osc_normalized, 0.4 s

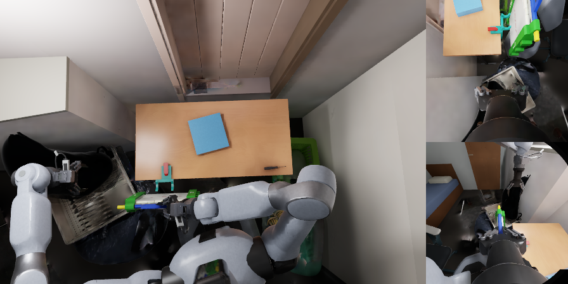R 259 164 225, 19 69 -70, 96 -27 1, 14. L 465 432 142, -5 -16 -99, -96 28 0, 90. Camera 284 -81 1363, 13 -4 -99, -31 -95 0

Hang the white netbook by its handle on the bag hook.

[0.031, 0.001, -0.492, 0.000, 0.002, -0.001, 1.00, 0.000, 0.000, 0.000, 0.000, 0.000, 0.000, -1.00]
